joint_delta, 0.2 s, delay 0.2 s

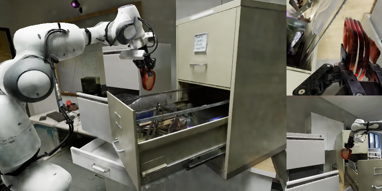R joints 9 -11 -17 -91 2 110 -7, 589 -88 497, 50 3 -86, 3 100 5, 32. Camera -168 -551 589, 81 54 -24, 54 -84 -5

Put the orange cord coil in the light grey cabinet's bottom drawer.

R530511520522527476464469
